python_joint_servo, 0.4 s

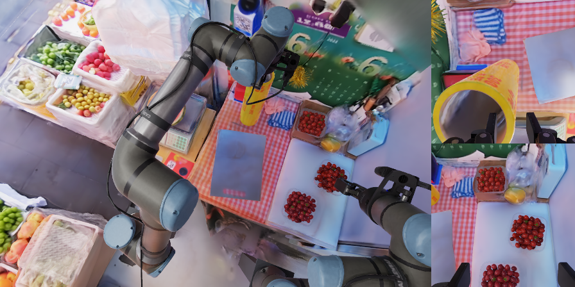R joints -72 -55 -110 -77 83 16, 382 -357 425, 50 2 -87, 1 -100 -2, 87. L joints -104 -117 -49 -97 93 78, 655 10 380, 11 -1 -99, -99 3 -11, 33. Camera 127 -16 1126, 31 12 -94, 35 -94 0
right.servo_j([-1.256, -0.957, -1.924, -1.345, 1.450, 0.279])
right.gripper.move(0.087)
left.servo_j([-1.821, -2.050, -0.849, -1.693, 1.616, 1.354])
left.gripper.move(0.033)

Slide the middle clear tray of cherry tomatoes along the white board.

left.servo_j([-1.776, -1.792, -1.120, -1.694, 1.626, 1.147])
left.gripper.move(0.034)
